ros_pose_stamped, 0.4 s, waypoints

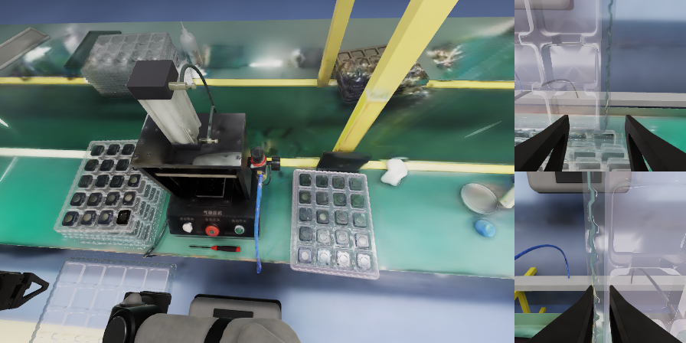R 254 91 70, -1 0 -100, 1 100 0, 12. L 281 395 129, 2 -2 -100, 0 100 -2, 46. Camera 350 -176 671, 43 7 -90, 6 -100 -5
right_pose: {position: {x: 0.2538, y: 0.0908, z: 0.0695}, orientation: {x: -0.003, y: -1.000, z: 0.002, w: 0.003}}
right_gripper: {position: 0.0122}
left_pose: {position: {x: 0.2812, y: 0.3954, z: 0.1286}, orientation: {x: -0.001, y: 1.000, z: -0.008, w: 0.011}}
left_gripper: {position: 0.0460}

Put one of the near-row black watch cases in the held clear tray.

right_pose: {position: {x: 0.2539, y: 0.0908, z: 0.0696}, orientation: {x: -0.003, y: -1.000, z: 0.002, w: 0.003}}
right_gripper: {position: 0.0000}
left_pose: {position: {x: 0.4422, y: 0.3821, z: 0.1304}, orientation: {x: -0.023, y: 0.993, z: -0.002, w: 0.116}}
left_gripper: {position: 0.0471}
